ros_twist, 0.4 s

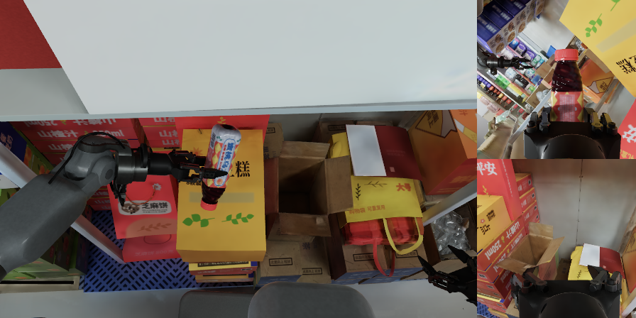R 294 -455 42, 76 31 -57, 36 -93 -3, 89. L 425 102 209, 16 -91 -39, 72 38 -58, 55. Camera 33 57 1077, 43 0 -90, 4 -100 2

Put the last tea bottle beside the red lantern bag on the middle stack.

right_twist: {linear: {x: 0.000, y: 0.000, z: 0.000}, angular: {x: 0.00, y: 0.00, z: 0.00}}
right_gripper: {position: 0.089}
left_twist: {linear: {x: 0.058, y: 0.154, z: 0.248}, angular: {x: -1.76, y: 0.36, z: 0.54}}
left_gripper: {position: 0.015}
